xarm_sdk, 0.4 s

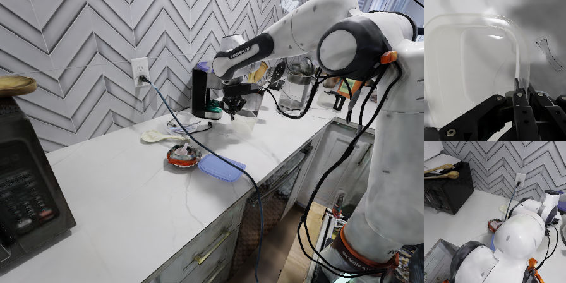R 583 -256 82, -11 -11 -99, 66 73 -15, 5. Camera 163 511 504, 47 -69 -55, -80 -60 7
arm.set_servo_cartesian([583.0, -255.9, 81.8, -171.3, -0.4, 137.9])
arm.set_gripper_position(52)

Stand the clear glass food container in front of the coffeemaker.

arm.set_servo_cartesian([590.2, -265.9, 63.8, -170.7, -0.2, 139.4])
arm.set_gripper_position(1)
